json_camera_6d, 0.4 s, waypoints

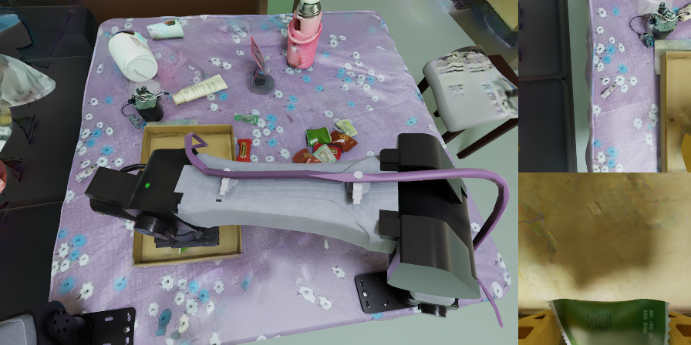R -127 115 492, -12 40 91, 99 -1 14, 48. L -377 -89 285, -10 -8 99, 99 -7 9, 93. Camera 559, 5 -42 -90
{"right": {"position": [-0.127, 0.115, 0.492], "rotation": [-0.068, -0.915, 0.397, 0.990, -0.013, 0.140], "gripper": 0.048}, "left": {"position": [-0.377, -0.089, 0.285], "rotation": [-0.067, -0.994, -0.084, 0.993, -0.075, 0.090], "gripper": 0.093}}

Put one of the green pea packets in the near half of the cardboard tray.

{"right": {"position": [-0.118, 0.132, 0.521], "rotation": [-0.055, -0.906, 0.420, 0.997, -0.029, 0.069], "gripper": 0.071}, "left": {"position": [-0.376, -0.089, 0.284], "rotation": [-0.067, -0.994, -0.085, 0.993, -0.075, 0.090], "gripper": 0.093}}
